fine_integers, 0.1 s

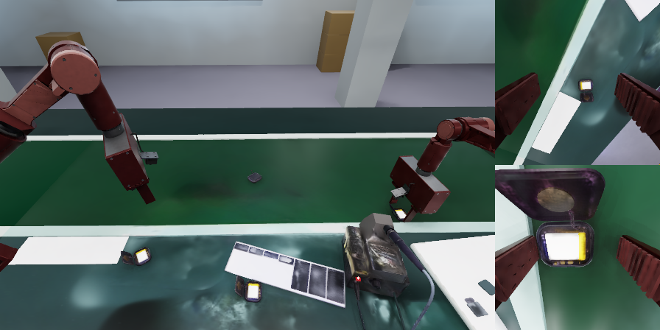R 769 -491 15, 0 0 -100, 100 9 0, 70. L 658 250 216, 5 -10 -99, -88 -48 0, 70. Base. Camera 255 0 612, 78 1 -63, 1 -100 0
76874,-49073,1521,-21178,-23167,62,6994,65817,25025,21558,26537,-15672,1463,7048,0,0,0

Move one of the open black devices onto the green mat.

77209,-49036,1538,-21178,-23167,62,6928,65818,25011,21555,26536,-15667,1468,6960,0,0,1
